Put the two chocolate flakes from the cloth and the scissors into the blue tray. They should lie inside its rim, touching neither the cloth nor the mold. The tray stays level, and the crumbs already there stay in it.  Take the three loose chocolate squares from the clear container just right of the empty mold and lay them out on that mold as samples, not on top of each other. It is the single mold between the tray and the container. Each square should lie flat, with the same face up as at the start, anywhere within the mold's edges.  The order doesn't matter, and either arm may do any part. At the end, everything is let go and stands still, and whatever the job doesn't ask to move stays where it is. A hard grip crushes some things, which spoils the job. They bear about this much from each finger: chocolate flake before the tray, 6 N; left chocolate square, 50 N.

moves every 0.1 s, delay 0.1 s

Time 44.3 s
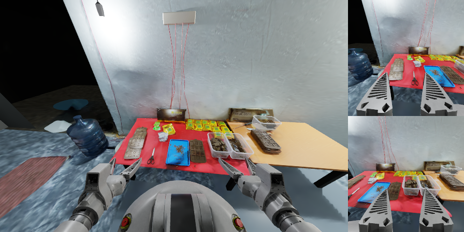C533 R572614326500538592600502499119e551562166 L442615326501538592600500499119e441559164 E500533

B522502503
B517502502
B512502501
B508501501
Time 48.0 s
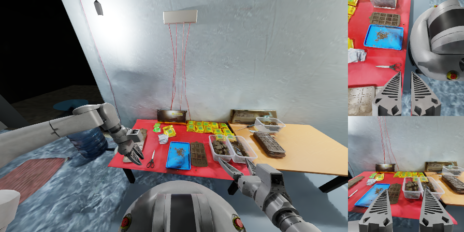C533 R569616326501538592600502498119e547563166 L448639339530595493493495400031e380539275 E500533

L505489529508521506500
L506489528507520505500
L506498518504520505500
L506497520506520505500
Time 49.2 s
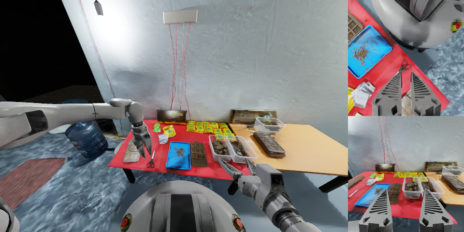C533 R569616326501538592600502498119e547563166 L453646354505600493422500438031e396527302 E500533

L506510509503521502500
L507511508503521501500e518493515
L506513506502521501500e519491515
L506505514503521501500
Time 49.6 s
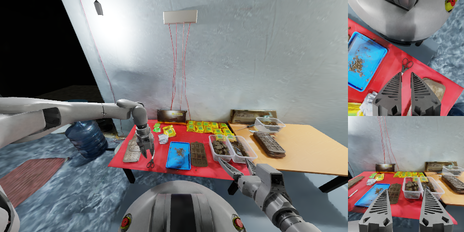C533 R569616326501538592600502498119e547563166 L454651357502600495407500462031e402527307 E500533

L506507511503521501500
L506511508503520500500
L504508501501512500500
L502508498499508500500e511496506
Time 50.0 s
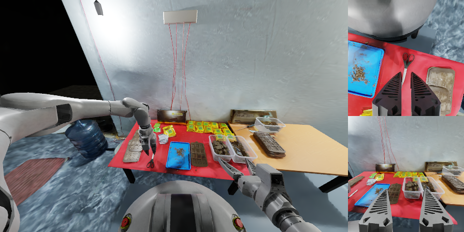C533 R569616326501538592600502498119e547563166 L456654363500600500401500488031e408526311 E500533

L501510499500507500500e511496506
L501505503501507501500
L501505501500506501500
L501506500500505500500
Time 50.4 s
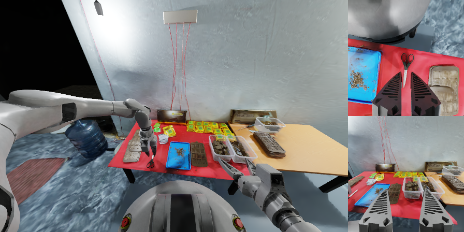C533 R569616326501538592600502498119e547563166 L457657363500600500400500496031e411525313 E500533

L500507498500505500500
L500507497499505500500
L500506497499505500500
L500505498500504500500
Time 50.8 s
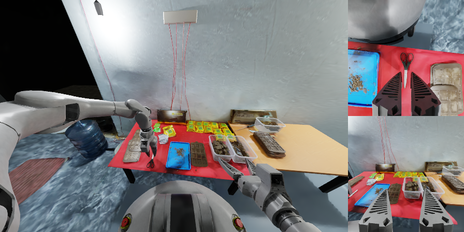C533 R569616326501538592600502498119e547563166 L457659363500600500400500502031e412526314 E500533

L501503498
L501502497
L501501497
L501501498
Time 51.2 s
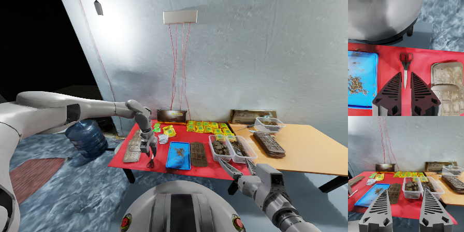C533 R569616326501538592600502498119e547563166 L457660363500600501400500504031e412527314 E500533

L500501498
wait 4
L501502499
L502504499500501500500
L502503499500502500500
L501504500
L500505500
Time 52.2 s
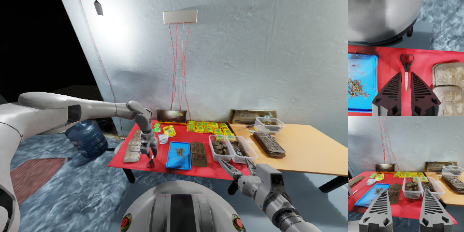C533 R569616326501538592600502498119e547563166 L457661362500600500400500506031e413527314 E500533

L500505500
L500503501
L499504501
L499505501
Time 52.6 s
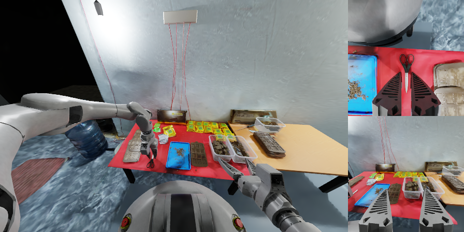C533 R569616326501538592600502498119e547563166 L457663362500600500400500507031e413528314 E500533

L500504501
L500502501
L499502501
L499502502
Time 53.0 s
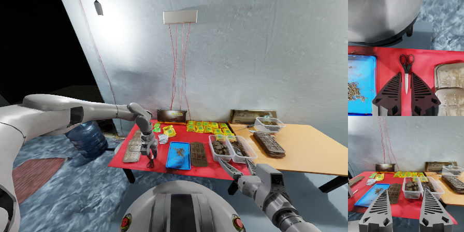C533 R569616326501538592600502498119e547563166 L457664362500600500400500507031e413529315 E500533

L499503502
L499503501
L500502501
L500500500
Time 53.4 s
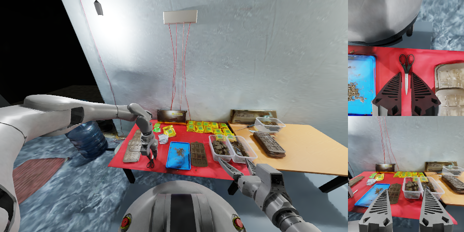C533 R569616326501538592600502498119e547563166 L457665362500600500400500507031e414529315 E500533

hold
L500499501
hold
L499500501500500500476
L499500502500500500476
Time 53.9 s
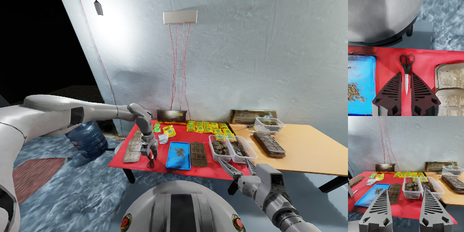C533 R569616326501538592600502498119e547563166 L458665362500600500400500507023e413529315 E500533

L499500502500500500491
L499500501500500500495
L499500501500500500495
L499500501500500500495
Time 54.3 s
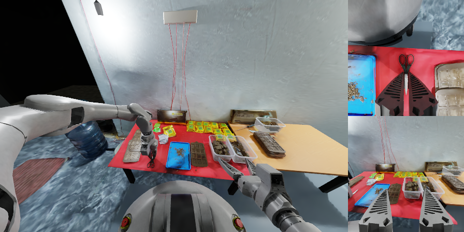C533 R569616326501538592600502498119e547563166 L457665362501600500400501507012e414529315 E500533

L500484501500500500488
L502469501
L518473503500498500490
L531485506500496500490
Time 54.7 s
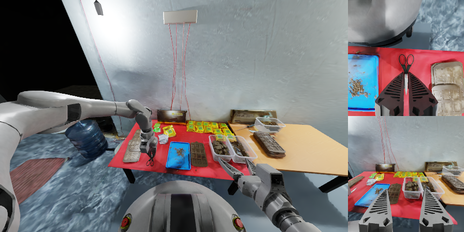C533 R569616326501538592600502498119e547563167 L458659362500600500400500507012e413526314 E500533

L533493506500496499490
L533496507501496499490
L536499506500495500490
L540500505500495500490
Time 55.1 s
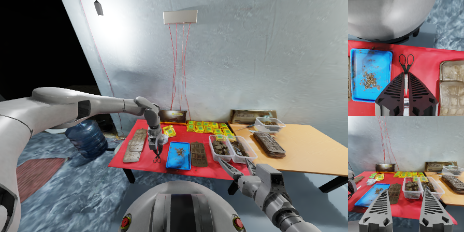C533 R569616326501538592600502498119e547563166 L470655364500600500400500502012e420525317 E500533

L529500503500496500490
L528501502500496499490
L532501504500495499490
L534501503499495500490e531498507
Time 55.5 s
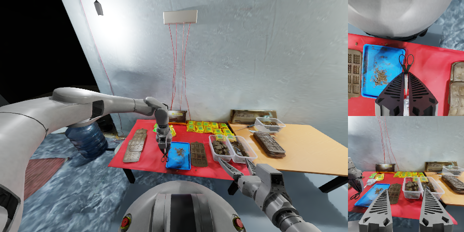C533 R569616326501538592600502498119e547563166 L482655366500600501400500496012e429526320 E500533

L529501502499496500490e530496505
L521504505
L512510503
L507513500
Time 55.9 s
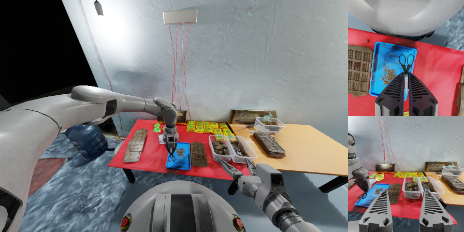C533 R569616326501538592600502498119e547563166 L492657367500600500400500493012e438527322 E500533

L505512500
L504510501e510500501
L503508501500498500490e510498501
L506502502
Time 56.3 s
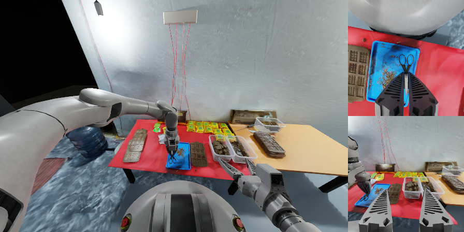C533 R569616326501538592600502498119e547563166 L493662367499600500400499492012e442529322 E500533

L505503502
L504504501
L504506499
L503505499
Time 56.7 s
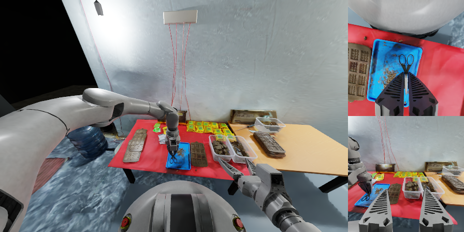C533 R569616326501538592600502498119e547563166 L494663368500600500400500491012e444529323 E500533

L502503500
hold
hold
hold
